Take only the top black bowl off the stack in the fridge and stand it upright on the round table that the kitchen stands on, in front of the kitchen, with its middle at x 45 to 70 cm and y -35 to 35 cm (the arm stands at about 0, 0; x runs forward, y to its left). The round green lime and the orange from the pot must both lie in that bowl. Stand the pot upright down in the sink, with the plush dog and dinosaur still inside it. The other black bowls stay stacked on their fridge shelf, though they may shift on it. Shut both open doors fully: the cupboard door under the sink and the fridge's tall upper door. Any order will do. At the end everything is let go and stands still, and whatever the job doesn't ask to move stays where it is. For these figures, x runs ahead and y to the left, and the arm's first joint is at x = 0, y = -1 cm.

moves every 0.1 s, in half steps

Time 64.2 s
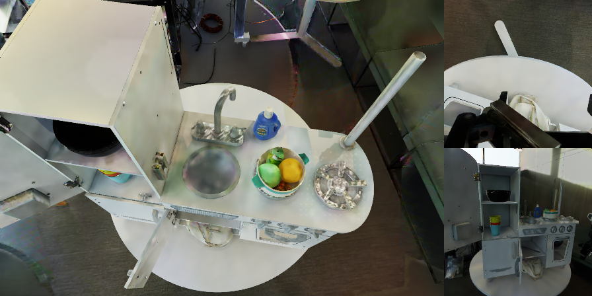C564 R506713213501596527402507481089e503646075

R482496517501504502460
R460494534501506502460
R439490554503510503460
R422486569503512503460
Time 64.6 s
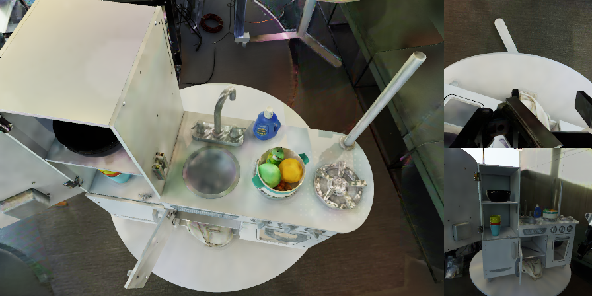C564 R503712215502596528402507483067e503645077

R415486579503514505460
R433490564500510504460
R433490566501510506460
R431488569501512506463
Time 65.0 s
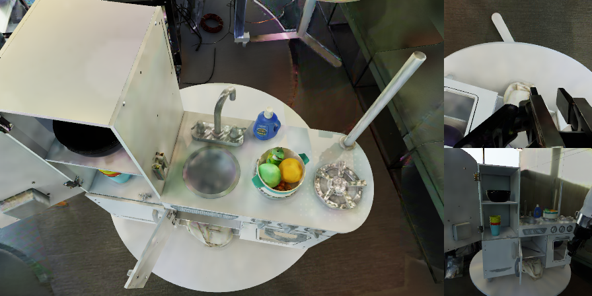C564 R492711224503596529401507489023e501638086

R421486576503514505473
R431488565501510506482
R427488567501510506492
R424488570502512508500
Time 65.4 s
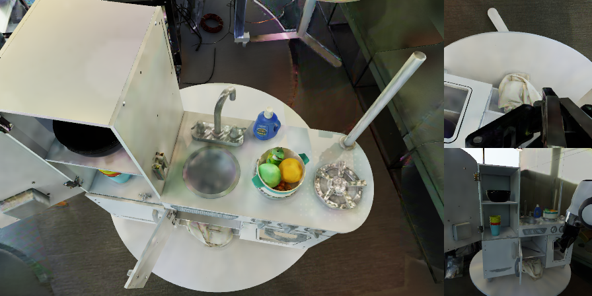C564 R484709232504595530400506494000e499634095

R418486575503514507500
R428488564501512506500
R429490566501512506500
R429488570503512507500
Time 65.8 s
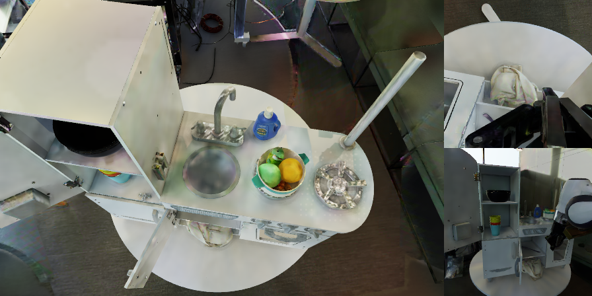C564 R474708240504595531400505499000e497630104

R423486577503514507500
R438490566503512505500
R437490569502512504500
R435490574502512504500
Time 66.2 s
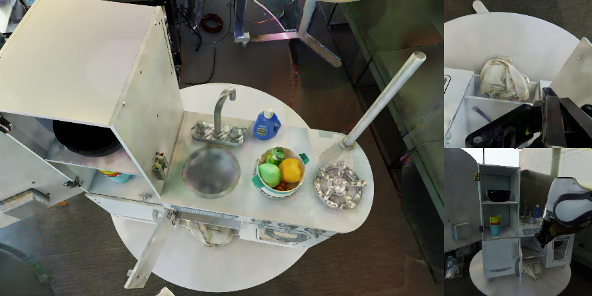C564 R464706247503595532400502504000e495628113

R429488581503512503500
R442490571503510501500
R440492572503508501500
R439494574503508501500
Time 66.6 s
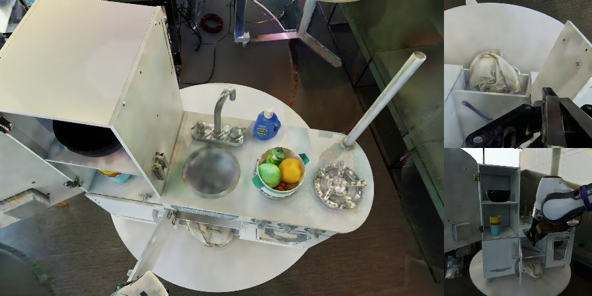C564 R455705255503594533400500508000e493626123

R431492580503508501500
R441494569503506501500
R438498571
R436500571
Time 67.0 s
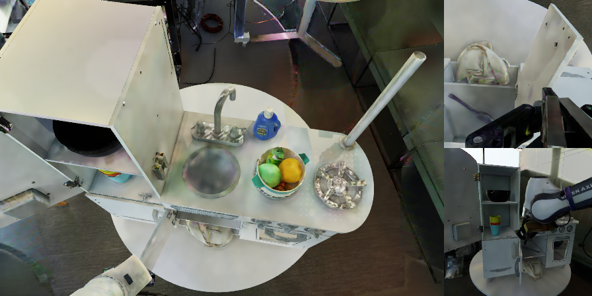C564 R445705264503594534401500510000e492626134

R429502575
R441502563
R448522559
R454542559
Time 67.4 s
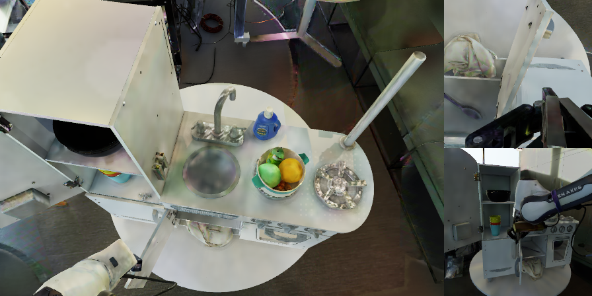C564 R437707272503594535401499510000e491628145

R463544548
R486558533
R508566518
R516554510
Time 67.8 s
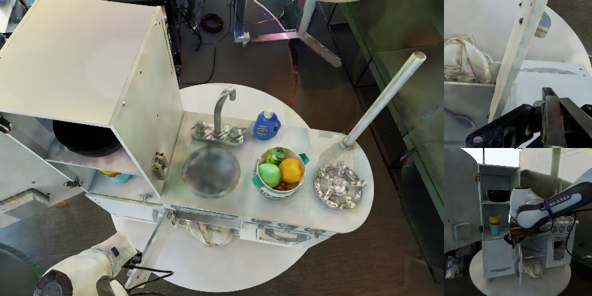C564 R435716276503595532401500511000e491630152

R544536495
R569520482
R578506473
R590496465505498497500
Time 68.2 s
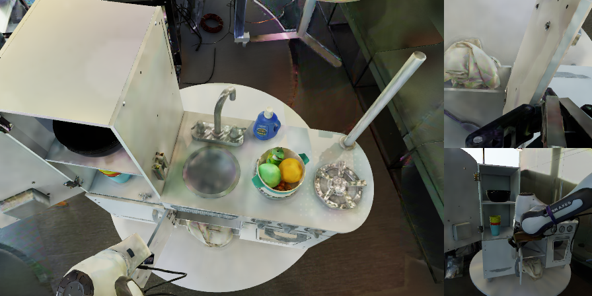C564 R443722275504595532401500513000e492629151

R593490459506496499500
R591488458506494499500
R595490467507494501500
R598492474509494500500
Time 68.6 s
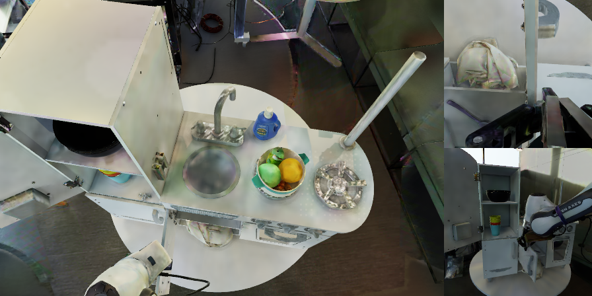C564 R455721272504594534401501511000e493627144

R592496480509494500500
R592500490513492500500
R593502501518492501500
R586502504518492501500
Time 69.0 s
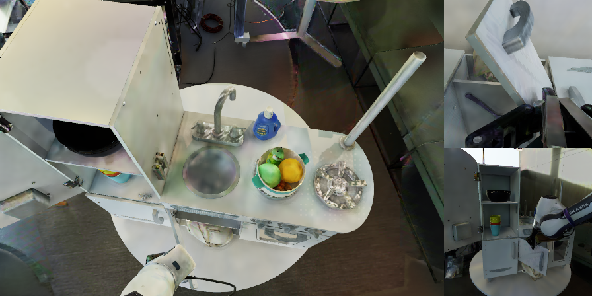C564 R469722273504592540400500509000e495626139

R585502516518492501500
R582500526520492500500
R573498530519492498500
R569498539517494499500
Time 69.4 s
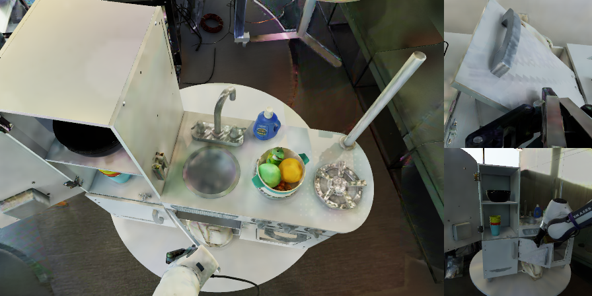C564 R480722277503588547400500508000e496626139

R558498544515494500500
R549500548514494498500
R540502548513494499500
R526502537508494498500
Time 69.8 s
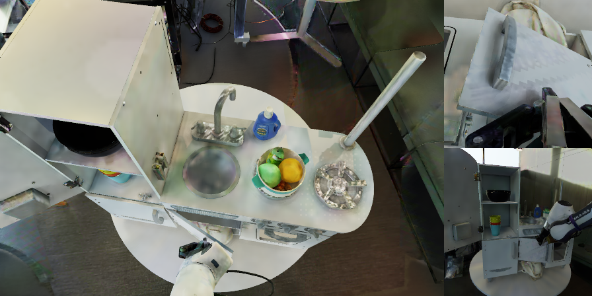C564 R488722282503585553400499507000e498627141

R521498536507494497500
R517496536505494497500
R517494536505494497500
R519494535505494497500
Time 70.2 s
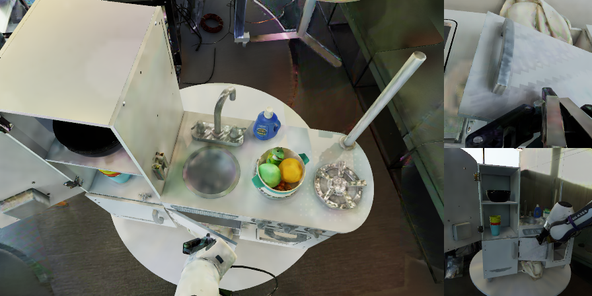C564 R491723286503584554400499506000e498627144

R518496534505494497500
R517496532506496499500
R514496531506496499500
R513496529506496499500
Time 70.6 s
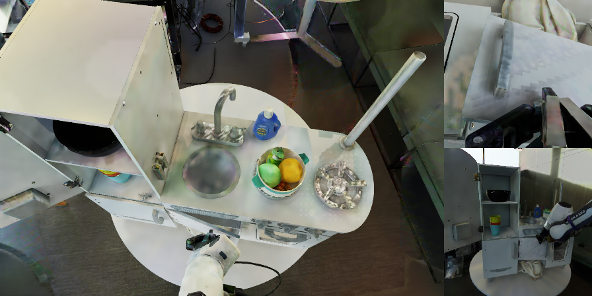C564 R492723288503583555400499506000e499628146

R511496524504496498500
R507496519504496498500
R505494515
R504494514504496498500
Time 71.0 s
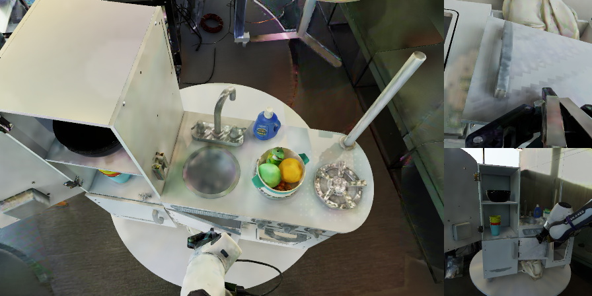C564 R493723290502583556400499505000e499628148

R504494514
R504494514
R505496511
R503498507
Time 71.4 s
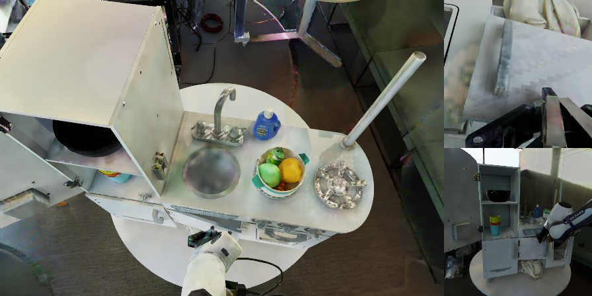C564 R494722291502582557400500504000e499628148

R502500504
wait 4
R499500503
R501500506
R501500511
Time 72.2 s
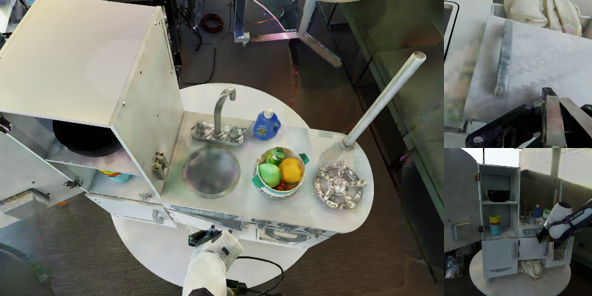C564 R494722292502582557400500504000e500628149

R502500514
R503500516
R503502516
R503502516
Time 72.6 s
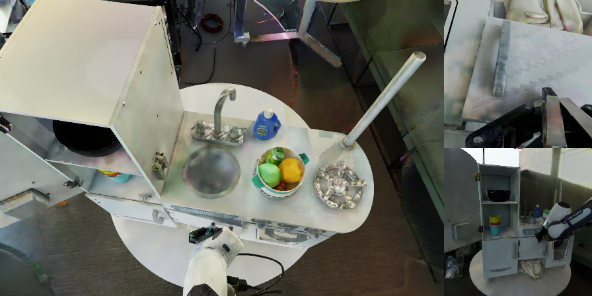C564 R494722294502582558400500504000e500628150

R503502516
R505502515
R504502514
R504502514
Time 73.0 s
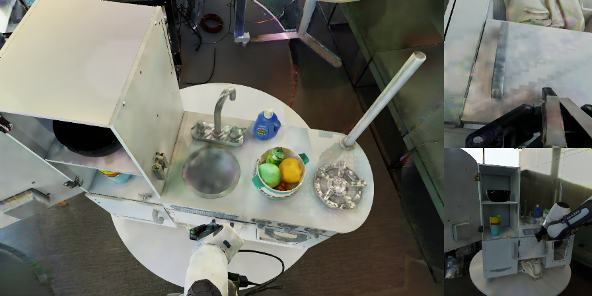C564 R494722296502582558400500504000e500629152

R504502514
R505500515
R500500500
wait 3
R492488477500506504516
